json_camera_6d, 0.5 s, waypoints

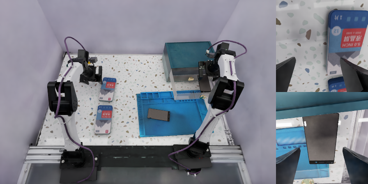R 432 -83 1026, -1 25 97, 100 3 1, 85. L -284 -63 1063, 14 18 97, 99 0 -15, 86. Camera 957, 2 -52 -86
{"right": {"position": [0.432, -0.083, 1.026], "rotation": [0.027, -0.967, 0.252, 1.000, 0.029, 0.006], "gripper": 0.085}, "left": {"position": [-0.284, -0.063, 1.063], "rotation": [0.030, -0.983, 0.180, 0.989, 0.003, -0.147], "gripper": 0.086}}

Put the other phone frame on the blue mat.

{"right": {"position": [0.431, -0.072, 1.048], "rotation": [0.025, -0.962, 0.271, 0.999, 0.030, 0.014], "gripper": 0.086}, "left": {"position": [-0.284, -0.063, 1.063], "rotation": [0.030, -0.983, 0.181, 0.989, 0.003, -0.147], "gripper": 0.086}}
